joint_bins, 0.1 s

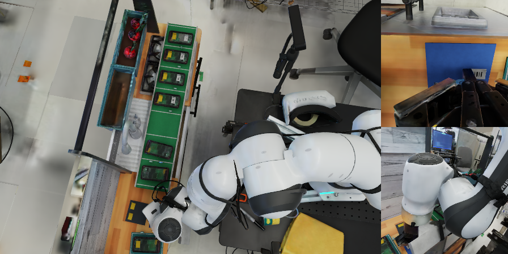R joints 15 61 9 -99 -52 166 63, 561 289 19, 17 1 -99, -9 100 0, 1. Camera 455 201 1291, 5 -24 -97, -98 -19 0

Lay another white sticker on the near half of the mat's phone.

128 124 129 124 129 127 128 0
